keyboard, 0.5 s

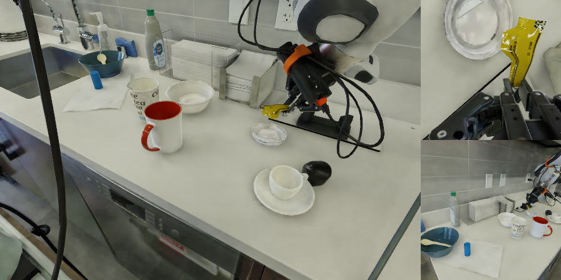R 215 321 539, -20 89 41, -41 -46 79, 16. Camera 398, 0 63 77, 100 0 0

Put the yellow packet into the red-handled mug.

> x16
